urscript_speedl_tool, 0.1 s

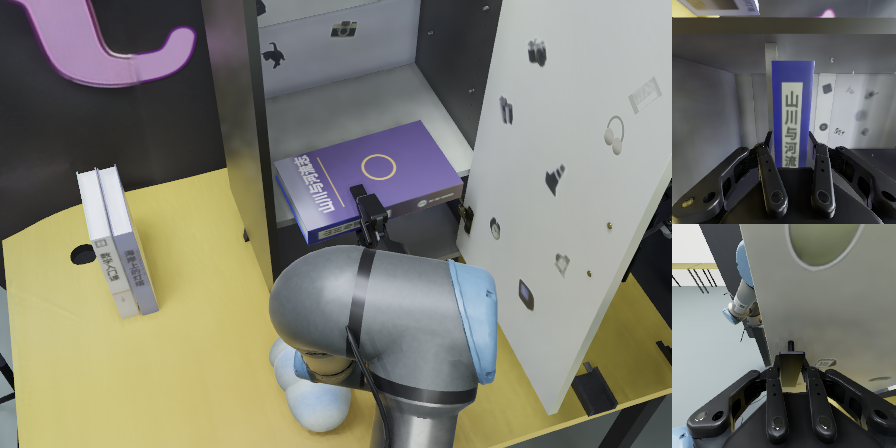R 370 750 608, -77 57 -28, -35 0 94, 33. L 34 952 822, -33 0 94, -1 -100 0, 54. Camera 1307, 0 77 63, 100 0 0

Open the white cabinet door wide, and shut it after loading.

speedl(in_tool([0.000, 0.000, 0.000, 0.00, 0.00, 0.00]), a=5) # right
rq_move(255) # right
speedl(in_tool([-0.003, 0.000, -0.012, 0.00, 0.00, 0.00]), a=5) # left
rq_move(98) # left
